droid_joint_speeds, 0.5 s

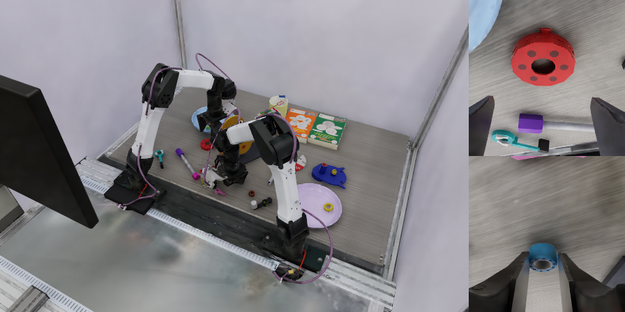R joints 62 111 71 -51 0 -95, 190 -16 21, -1 0 -100, 38 92 0, 23. L joints -19 118 92 -64 -1 7, 336 196 64, 0 0 -100, -44 -90 0, 77. Camera -623 -412 1006, 65 33 -69, 45 -89 0

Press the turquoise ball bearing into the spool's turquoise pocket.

[-0.01, 0.00, 0.00, 0.01, -0.01, -0.01, 0.52, 0.00, 0.00, 0.00, 0.00, 0.00, 0.00, 0.13]
